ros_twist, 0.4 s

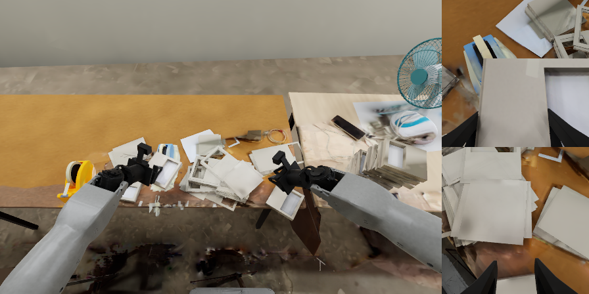R 528 -135 143, 44 50 -75, 75 -67 0, 35. L 566 323 145, 64 -32 -70, -44 -90 1, 59. Base. Head 0 56. Camera 159 61 887, 56 0 -83, 0 -100 0

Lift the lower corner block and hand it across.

right_twist: {linear: {x: -0.044, y: -0.116, z: -0.027}, angular: {x: 0.00, y: -0.02, z: 0.08}}
right_gripper: {position: 0.036}
left_twist: {linear: {x: -0.026, y: 0.134, z: 0.005}, angular: {x: -0.01, y: -0.01, z: 0.24}}
left_gripper: {position: 0.019}
cmd_vel: {linear: {x: 0.000, y: 0.000}, angular: {z: 0.000}}
head: {pan: 0.00, tilt: 0.00}
